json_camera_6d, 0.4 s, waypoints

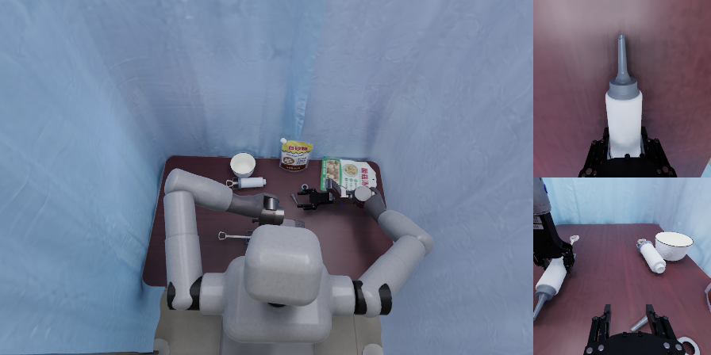R 145 95 1341, -96 7 28, 8 -87 49, 51. L -17 249 1290, -12 51 85, -3 85 -52, 43. Camera 1285, 2 -48 -88
{"right": {"position": [0.145, 0.095, 1.341], "rotation": [-0.277, -0.488, -0.828, 0.076, -0.870, 0.488], "gripper": 0.051}, "left": {"position": [-0.017, 0.249, 1.290], "rotation": [0.993, 0.085, 0.088, -0.027, 0.855, -0.519], "gripper": 0.043}}

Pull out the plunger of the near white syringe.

{"right": {"position": [0.145, 0.095, 1.341], "rotation": [-0.276, -0.488, -0.828, 0.073, -0.870, 0.488], "gripper": 0.052}, "left": {"position": [-0.018, 0.253, 1.297], "rotation": [0.992, 0.087, 0.092, -0.027, 0.854, -0.519], "gripper": 0.000}}
